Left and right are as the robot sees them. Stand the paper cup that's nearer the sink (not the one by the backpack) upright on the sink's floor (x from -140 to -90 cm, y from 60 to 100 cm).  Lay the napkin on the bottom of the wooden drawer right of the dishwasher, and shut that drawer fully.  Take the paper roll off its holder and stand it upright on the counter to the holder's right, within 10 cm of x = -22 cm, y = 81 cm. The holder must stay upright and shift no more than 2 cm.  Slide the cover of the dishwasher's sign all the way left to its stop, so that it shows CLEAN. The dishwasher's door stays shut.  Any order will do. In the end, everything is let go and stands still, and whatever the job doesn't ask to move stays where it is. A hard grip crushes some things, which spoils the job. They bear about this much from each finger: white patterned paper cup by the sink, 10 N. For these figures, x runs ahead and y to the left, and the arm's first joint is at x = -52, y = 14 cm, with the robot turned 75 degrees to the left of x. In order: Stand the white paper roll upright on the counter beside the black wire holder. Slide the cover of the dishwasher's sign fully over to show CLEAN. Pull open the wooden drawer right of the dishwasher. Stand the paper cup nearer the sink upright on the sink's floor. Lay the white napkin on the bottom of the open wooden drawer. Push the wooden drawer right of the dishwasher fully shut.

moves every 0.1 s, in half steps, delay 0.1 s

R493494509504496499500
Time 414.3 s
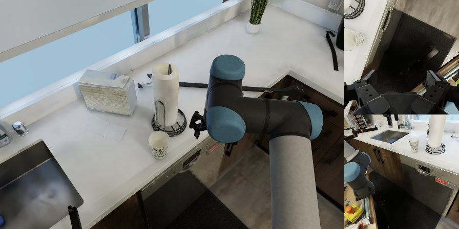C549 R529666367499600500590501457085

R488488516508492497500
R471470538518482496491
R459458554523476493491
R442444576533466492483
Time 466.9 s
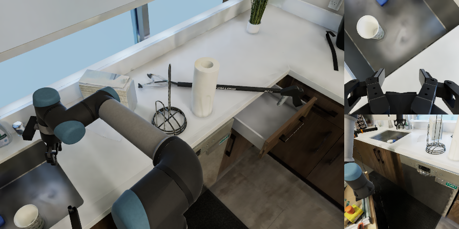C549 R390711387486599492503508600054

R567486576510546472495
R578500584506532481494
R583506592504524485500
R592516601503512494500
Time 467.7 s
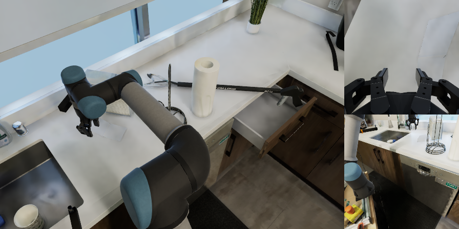C549 R420713420500600500529500596049

R542514543
R518508518
R507506507
hold
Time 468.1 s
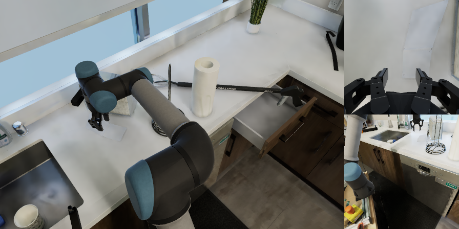C549 R425714425500600500529500596049

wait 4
R498516500
R494530501
R488558504500502500500
R482576504500504500500
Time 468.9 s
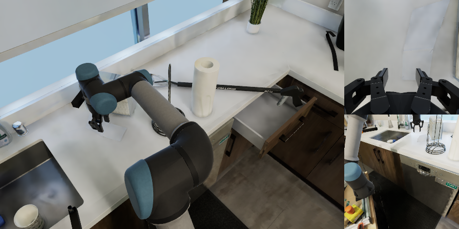C549 R425719425500600500530500595049

R482582504
R484576502500504500500
R492558501
R496548499
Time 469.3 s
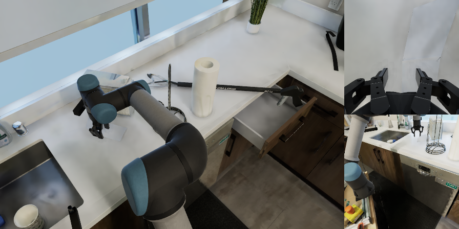C549 R422733426500600500532500595049

R500530498
R500524498
R500512498500500500460
R500508498500500500460
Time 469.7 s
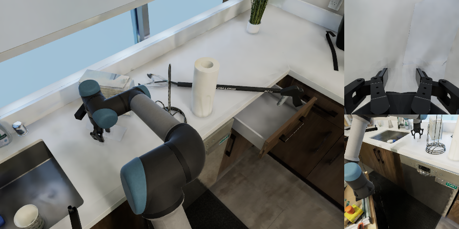C549 R422737426500600500532500595047

R500502498500500500460
R500500498500500500467
R499502496498500500481
R499500496498500500491
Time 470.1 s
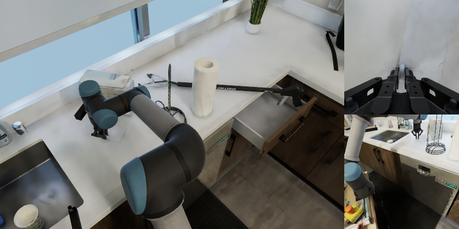C549 R422737426500600500532500595009

R499500496498500500491
R500500498500500500491
hold
hold
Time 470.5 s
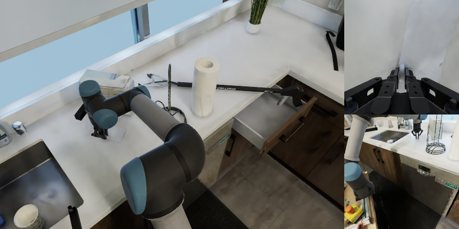C549 R422737426500600500532500595009

hold
hold
R500488498
R500476498
R500450498
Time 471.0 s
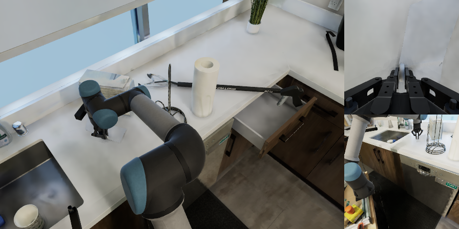C549 R422736426500600500532500595009

R498428498
R498404498
R498392498
R506390487
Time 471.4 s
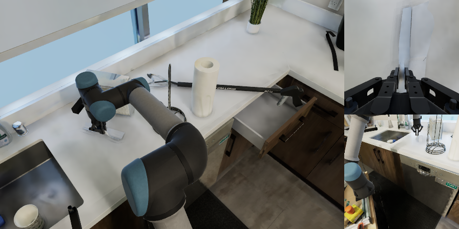C549 R422722426500600499532500595009

R515392474
R526402456
R531410447
R526434454
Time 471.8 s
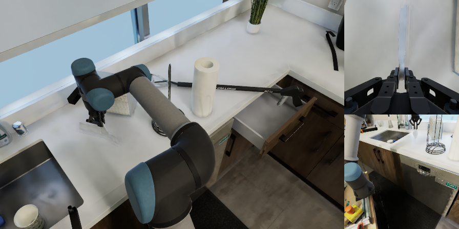C549 R426706420500600500532500595009

R518452467
R508476483
R503486492
R499494496
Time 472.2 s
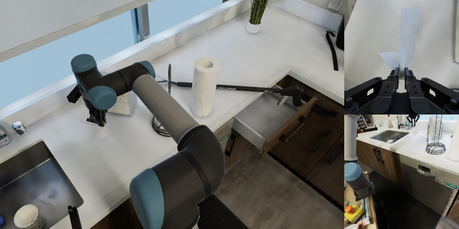C549 R428701416500600500532500595009

R500492498
R500494498
R498492498
R498494498
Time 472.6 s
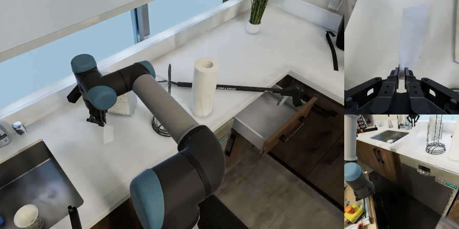C549 R428700416500600500532500595009

R500496498
hold
hold
hold
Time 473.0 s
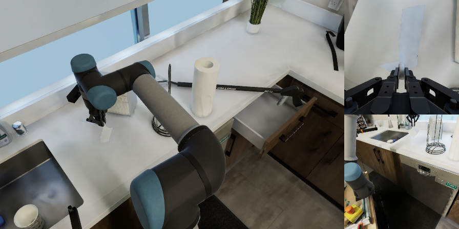C549 R428700416500600500532500595009

hold
hold
hold
hold
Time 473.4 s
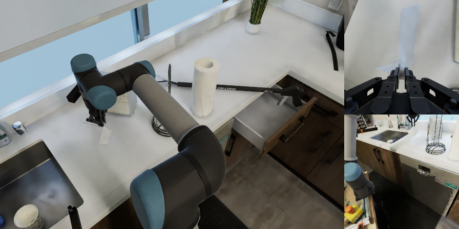C549 R428700416500600500532500595009

hold
hold
hold
hold
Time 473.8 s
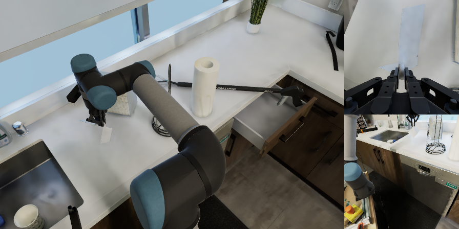C549 R428700416500600500532500595009

hold
hold
hold
hold
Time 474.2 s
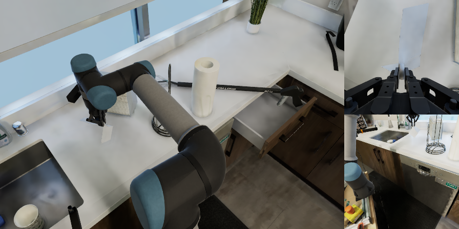C549 R428700416500600500532500595009

hold
hold
hold
hold
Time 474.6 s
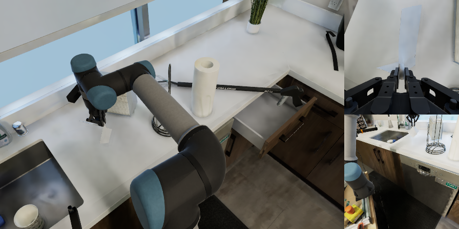C549 R428700416500600500532500595009

hold
hold
hold
hold
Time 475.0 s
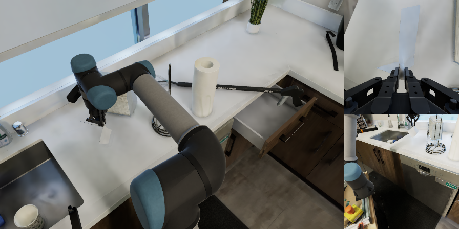C549 R428700415500600500532500595009

hold
hold
hold
hold
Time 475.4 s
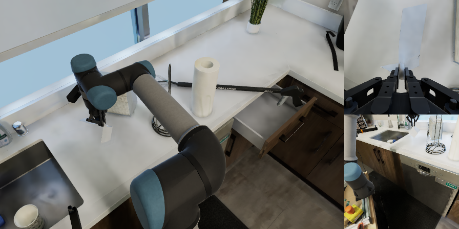C549 R428700415500600500532500595009

hold
hold
hold
hold
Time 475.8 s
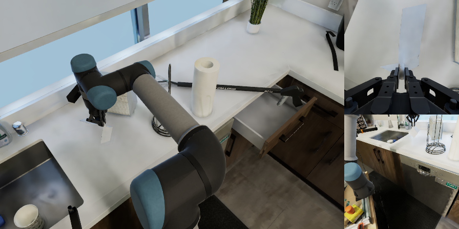C549 R428700415500600500532500595009

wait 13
R509500491
R518498482500502500491
R545496456500506500491
R565494439500510500491
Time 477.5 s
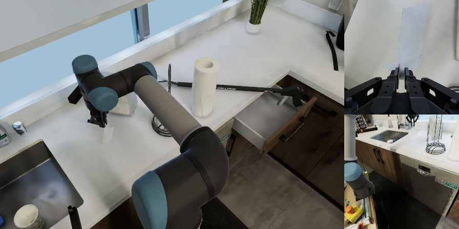C549 R432699412500600500533500594009

R588494416500514500491
R595492409500514500491
R602492404500516500491
R602490406500516500491
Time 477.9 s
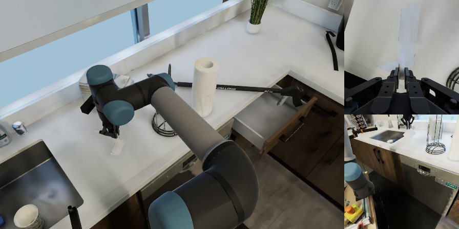C549 R449698396500600500541500591009

R606492419502516500491
R610494431502516502491
R617496456505518505491
R622496474507520507491
